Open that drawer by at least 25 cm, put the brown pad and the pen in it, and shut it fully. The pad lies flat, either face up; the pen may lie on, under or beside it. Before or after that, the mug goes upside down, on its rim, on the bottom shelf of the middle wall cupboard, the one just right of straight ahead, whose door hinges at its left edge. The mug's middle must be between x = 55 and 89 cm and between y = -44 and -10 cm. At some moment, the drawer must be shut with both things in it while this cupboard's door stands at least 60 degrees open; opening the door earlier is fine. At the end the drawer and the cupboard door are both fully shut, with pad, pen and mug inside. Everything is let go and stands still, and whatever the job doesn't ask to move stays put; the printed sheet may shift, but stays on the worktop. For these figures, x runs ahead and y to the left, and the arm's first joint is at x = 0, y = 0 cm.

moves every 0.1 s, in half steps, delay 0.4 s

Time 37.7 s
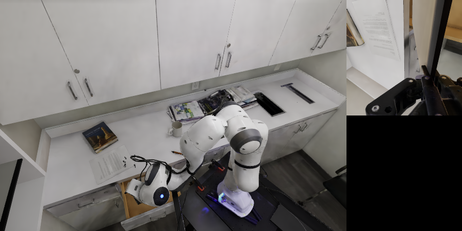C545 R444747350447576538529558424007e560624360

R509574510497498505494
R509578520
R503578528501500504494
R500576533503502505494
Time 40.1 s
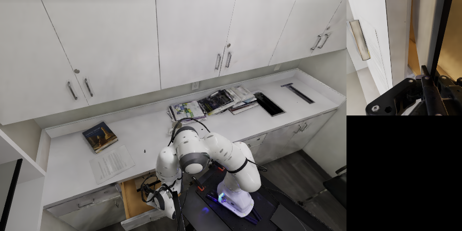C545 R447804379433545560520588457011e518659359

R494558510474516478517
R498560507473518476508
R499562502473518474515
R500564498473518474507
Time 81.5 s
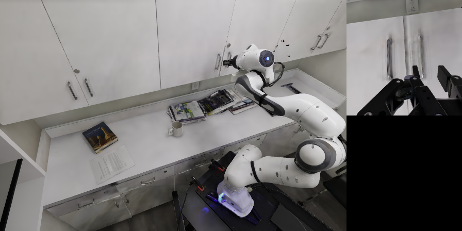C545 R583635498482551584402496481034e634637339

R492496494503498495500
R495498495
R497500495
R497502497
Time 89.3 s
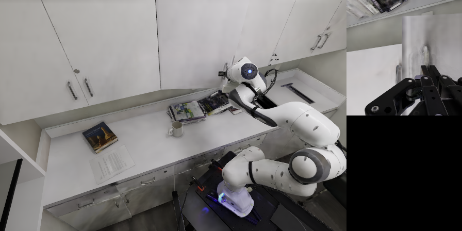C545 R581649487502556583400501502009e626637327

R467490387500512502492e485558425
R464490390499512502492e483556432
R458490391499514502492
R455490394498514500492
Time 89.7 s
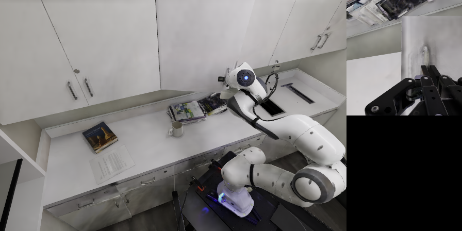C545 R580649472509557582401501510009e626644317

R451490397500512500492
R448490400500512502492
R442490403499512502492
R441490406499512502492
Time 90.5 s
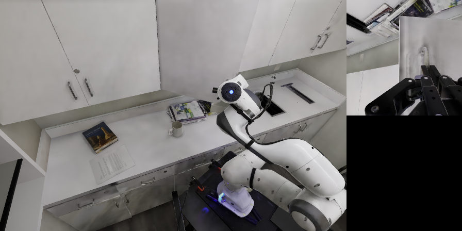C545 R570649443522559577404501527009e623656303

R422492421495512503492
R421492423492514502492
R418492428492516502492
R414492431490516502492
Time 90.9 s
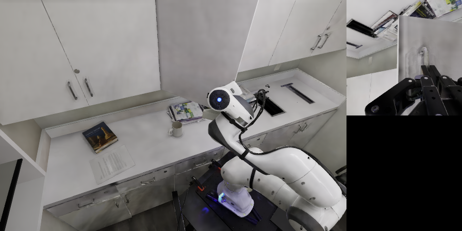C545 R564649432527559576406501533008e621658301

R413492433490518501492
R410492436490518501492e409458500
R404492440490518502492e404458504
R403492442488516503492
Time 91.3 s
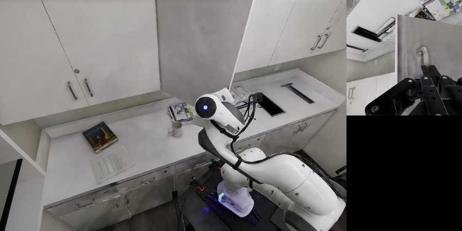C545 R553649419532560573408499540009e616657299

R399492445488516503492
R396494448488516503492
R398494454488514503492
R415494466490510502492
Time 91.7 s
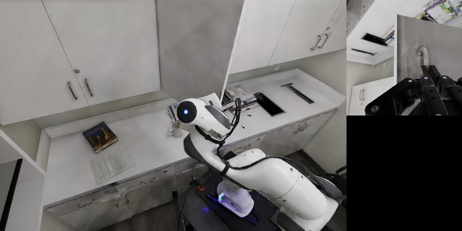C545 R542649409538561569412499548009e607653299

R425494474490508502492
R433494480490508502492
R438494483490506502492
R441494486490506502492
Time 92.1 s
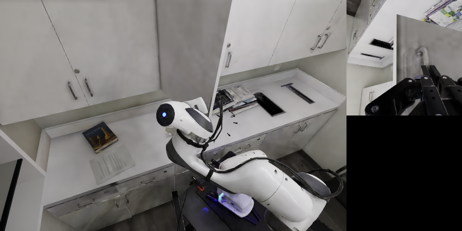C545 R531649402543563565417499555009e597649299

R448494489490504502492
R452494491492502502492
R457494492492502502492
R457494494492502502492
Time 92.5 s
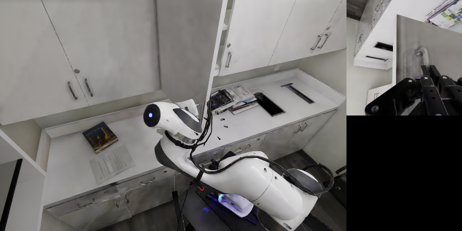C545 R524649398545564562419499559009e591647301

R460494496492502502492
R460494496492502502492
R467494498494500501516
R471494499494500501516
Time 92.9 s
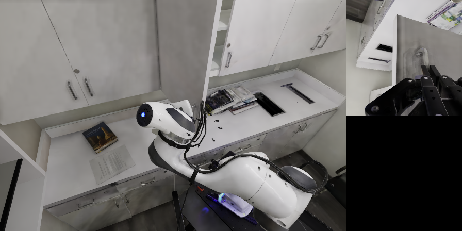C545 R520649396546564561421500561009e587645302

R476494502494500501516
R480500503494500501507
R484506502492500500500
R486508501492500500500
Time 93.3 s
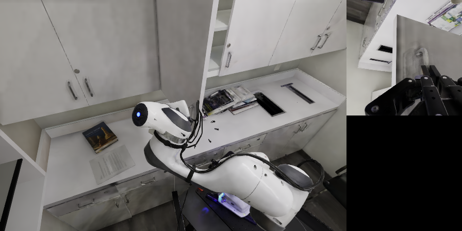C545 R518649395547565560421499562013e584644303

R488508501492500500500
R492506500494500500500
R494504500
R496504499
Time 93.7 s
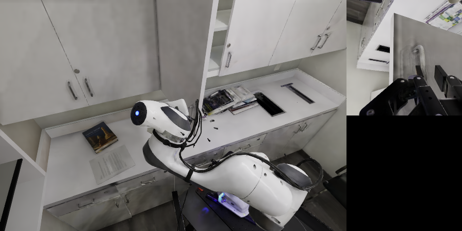C545 R516647396546565560421499561025e583644304

R498504499
hold
hold
hold
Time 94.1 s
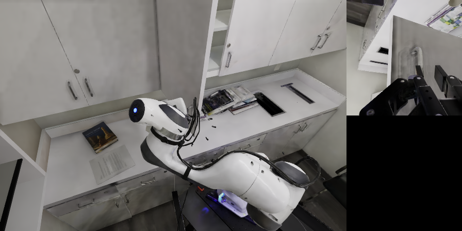C545 R515648396546566559422500562025e582643305

hold
R497494497
R494490493
R492474477500500502500
R491460463498500507500
R506442441493500514506
R520432425489500521506
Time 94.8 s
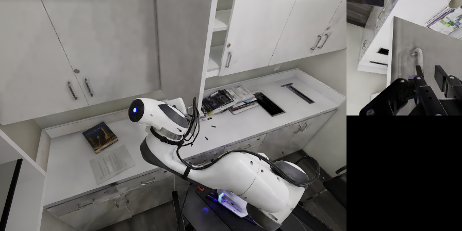C545 R515648395546567558421501561025e582643305

R547424416484500533505
R568420411480498542500
R583428419478496545500
R587438428480496544500
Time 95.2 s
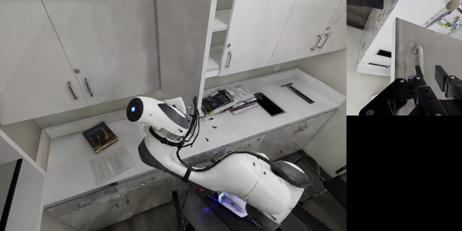C545 R513644391543569558421499561028e582642305

R574458448484496535500
R576468466484498535500
R581472479482498535500
R569482489486500528500
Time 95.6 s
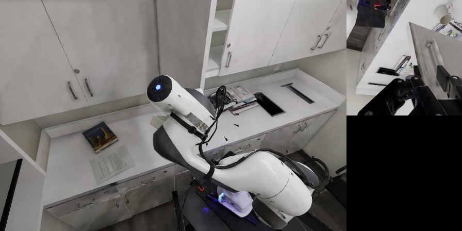C545 R519633381530580551421490561031e588642306

R576488506483498531500
R580496521482496534500
R567502522485498529500
R565508537483496531500e550522494
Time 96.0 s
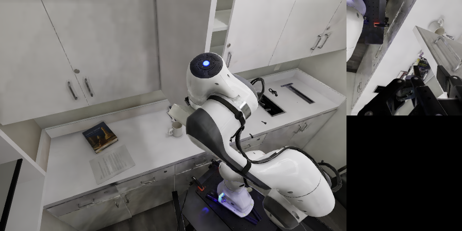C545 R530625375510589544423480560031e598643305

R560514551484496533500
R555518554485496531500
R553524563484496533500
R548530568484494533500
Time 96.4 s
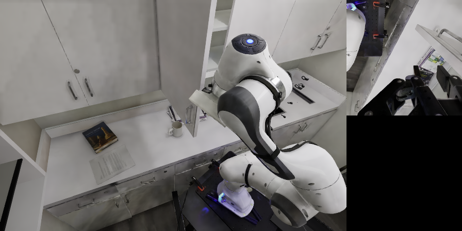C545 R540622377497593536425474561031e605644306

R545534571484494533500
R540540577484492533500
R534546578482492534500
R530550579482492534500
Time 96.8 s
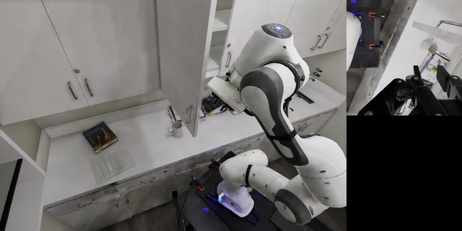C545 R548622386482594528429468563031e609644307

R518540555486494524500
R512544557487492524505
R506546563486492526505
R507554575485492531500
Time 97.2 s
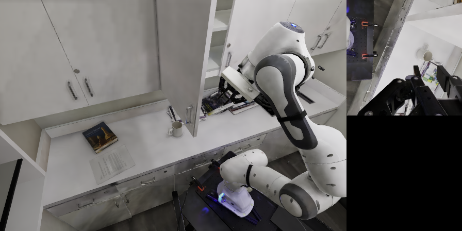C545 R554625398467592520433462563031e614644309

R506546558486492524500
R501552560486492524500
R495554561484492527500
R493562572483492529500
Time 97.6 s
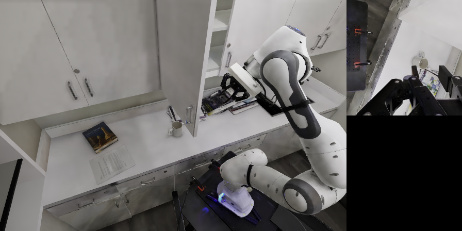C545 R557630407455588514436458564036e617644311

R493552555486492524500
R489558554486492524500
R481560556486492526500
R479568563485492531500
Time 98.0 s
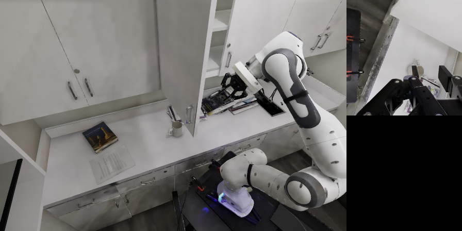C545 R559636417445583507439454565036e620643314

R475578566484492533500
R472582567482492535500
R469582564482492535500
R464584561482494535500
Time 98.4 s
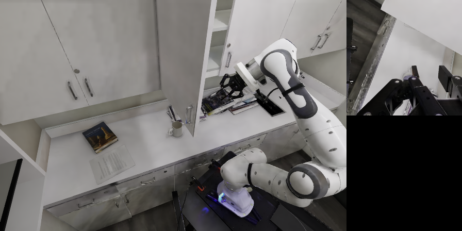C545 R558642426435576501443450566036e623640319

R461584557482496535500
R460584553482496534500
R457586550482498534500
R454588547484500533500
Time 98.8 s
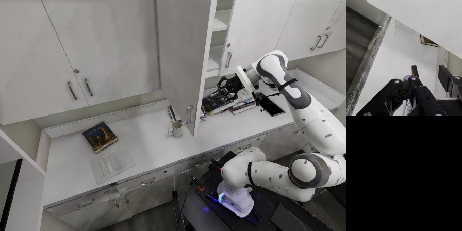C545 R556652437423563495451445567036e625638325

R454588545484502533500
R453592541484504533500
R452592539482504534500e504480573
R449594536481506532500e501478578
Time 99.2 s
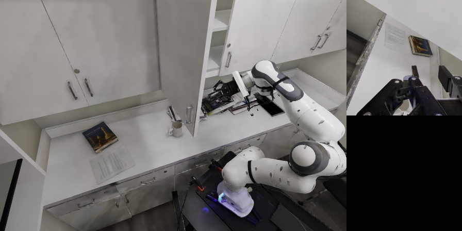C545 R552662446413548491460442571036e627635333

R449596534481508530505
R449600534483510529505
R450602529482510527500
R451604525482514525500
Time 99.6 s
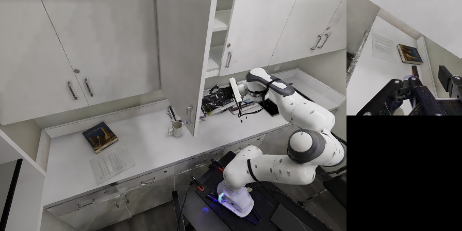C545 R547673454406532492473440576036e628632342

R450606523481516523500
R449606519479516524500
R450608515479516522500
R450610513478518520500
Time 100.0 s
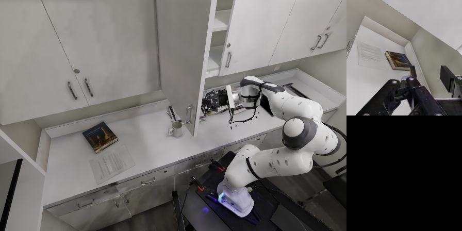C545 R542685461401516497488442581041e627629354

R449610509480518518500
R447610503479520516500
R446610497477520516500
R449604492477520516500
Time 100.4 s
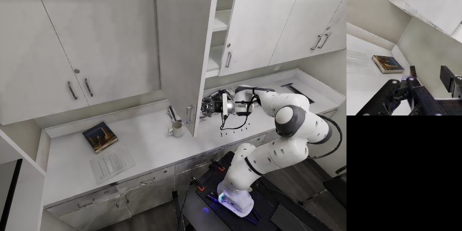C545 R537697467400503507504447585041e625627366

R446604489477520516500
R445604487475522515500
R444594481475520517500
R438594476471522518500
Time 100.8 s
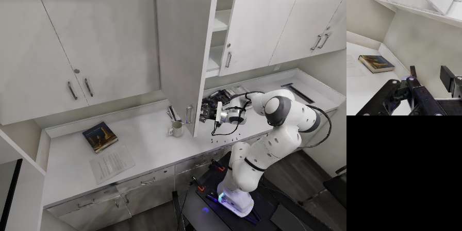C545 R532710471402496519518454587041e621627378

R436596475470524520500
R439586472473520517500
R432590470471520518500
R429596471471522516500
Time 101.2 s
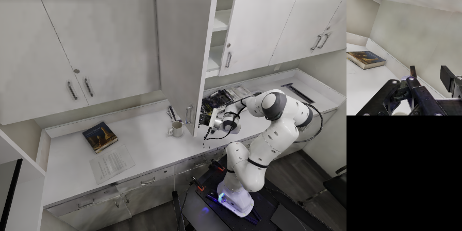C545 R528722475406493532532461586041e623631390

R434586467472518513500
R430592466472518511500
R426596467469520510500
R432588470471518507500
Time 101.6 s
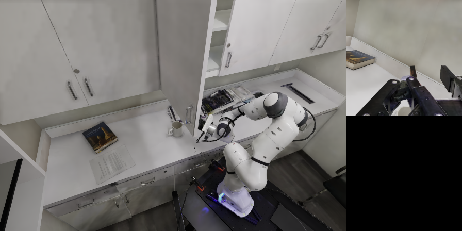C545 R522734477413491548549471582041e631642401

R427592465470518505500
R427596463470522505500
R432588461472520505500e494612574
R431594456472520503500
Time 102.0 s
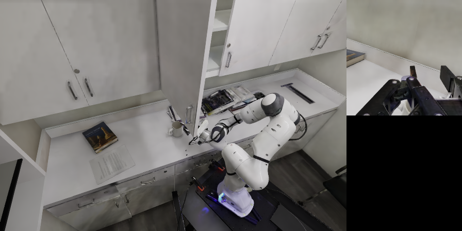C545 R516744477421494561561481577041e634653411

R433594455472520503500
R439590454471518501500
R444574450476510502500
R448566449478508503500e493596537
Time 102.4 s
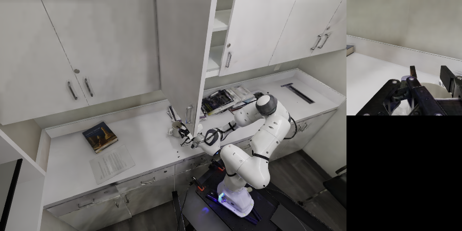C545 R510754478430501571571488569041e633664421

R454558450480506503500e499592529
R456556449482506502500
R456552447482506502500
R456548447482504502500
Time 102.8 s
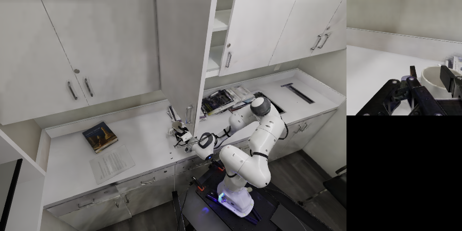C545 R506763478438508578578492562041e631674427

R455542445484500504500e502582516
R455538445486498503500e505582511
R458538447486500503500
R460540446484500504500
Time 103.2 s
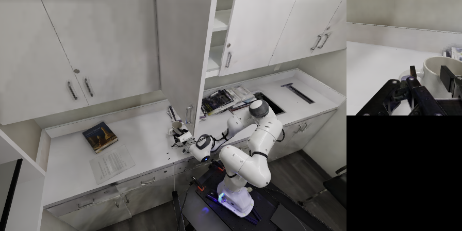C545 R505768478444512582582494557041e632682429

R463532445486500503500e511582501
R465526445489498505500e510570499
R468520446489496505500
R470516448489496507500
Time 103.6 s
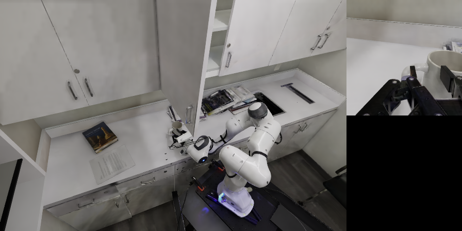C545 R503771478447516583584495555041e632688431

R468514448491494506500
R468512446491492506500
R471510450493492504500
R476508463495494503500
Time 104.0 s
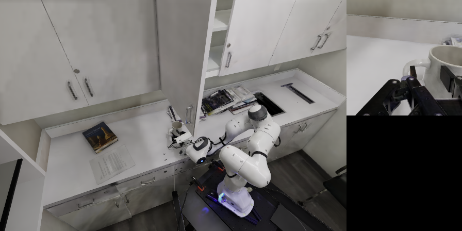C545 R502773478449517584585495553041e633694431

R486504479
R494500493
hold
R501496504
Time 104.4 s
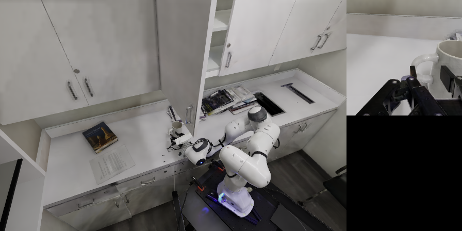C545 R500775474448519583584498554041e634697431

R503496503
R503498503
R503498503
R503500503
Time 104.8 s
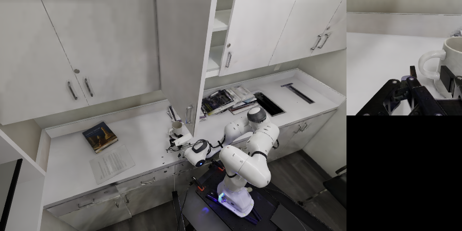C545 R498775471446520582584500555041e633699431

R503500503
hold
hold
hold
hold
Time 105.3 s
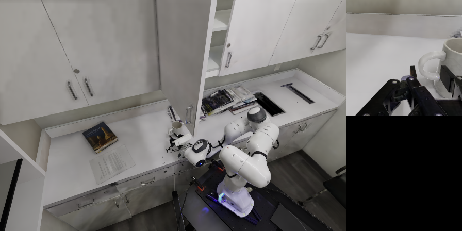C545 R498775471446520582584500555041e633699431

hold
hold
R496504501
R493508506499496502500
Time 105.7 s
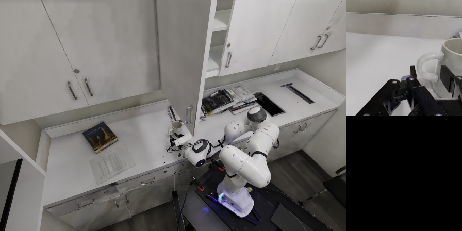C545 R499775472446519582583499555041e633698431

R485520516500494502500
R480532526500492500500e487520507
R475534533500492500500e480524511
R471532538498492500500
R474522529
R472516528
R471508526
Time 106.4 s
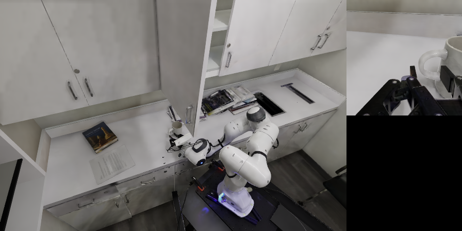C545 R498777473444519581582499557041e633698431

R473506523
R473504523
R477504522
R477504522497504503500
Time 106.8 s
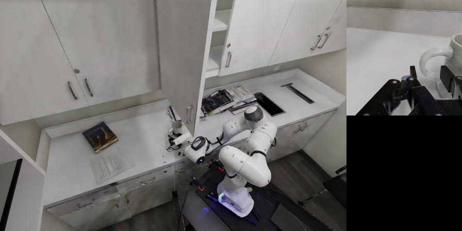C545 R495781477441520578580498560041e630698433

R481506521497504503500
R480506519497504503500
R482506517495504503500
R485506514495504503500
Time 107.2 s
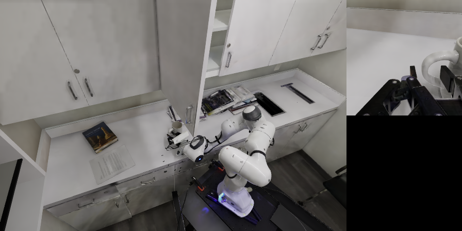C545 R493781480440519578579497561041e627699434

R488506509495504503500
R490506509494504501500
R491504506494504501500
R491504506494504501500
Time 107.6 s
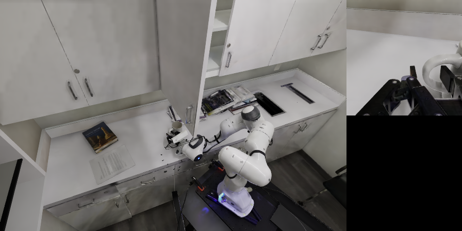C545 R491781482440518578579497561041e626699435

R493504506496504501500
R497506503
R498504500
hold
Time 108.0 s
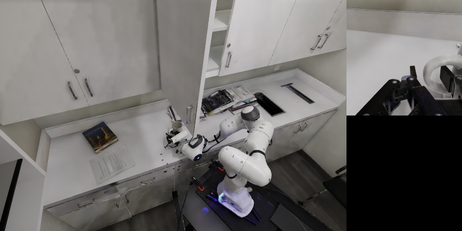C545 R491781483440518578579498561041e625700435

hold
R504498501
R504498501
R504498501
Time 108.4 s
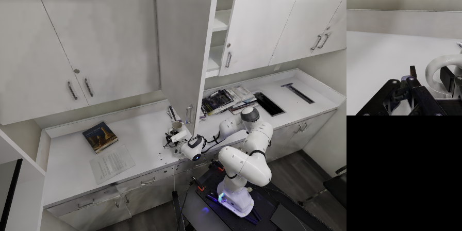C545 R489782483441519578580500560041e625702435

R504498501
R504498501
R504498499
hold
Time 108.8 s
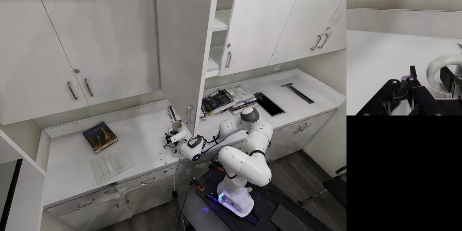C545 R489782483441519578580499560041e625703435

hold
hold
hold
R501498498500500500460
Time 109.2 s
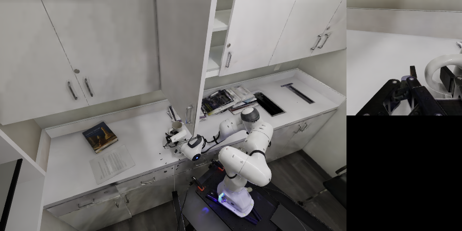C545 R490782483441519579580499560041e626703435

R501498498500500500460
R501498498500500500462
R502498500500500500472
R500498500500500500481
R500502498499500502484
